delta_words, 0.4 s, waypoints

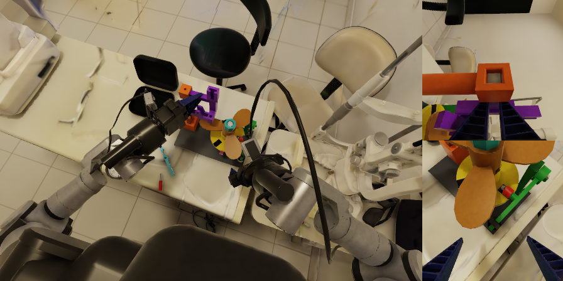R 116 682 163, -22 83 51, 90 -2 43, 103. L -34 558 336, 71 0 70, 0 -100 0, 16. Camera 786, 0 94 33, 100 0 0

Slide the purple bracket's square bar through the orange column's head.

R right 0 tipaway 0 open 1 L left 5 down 1 away 2 tipaway 0 close 16
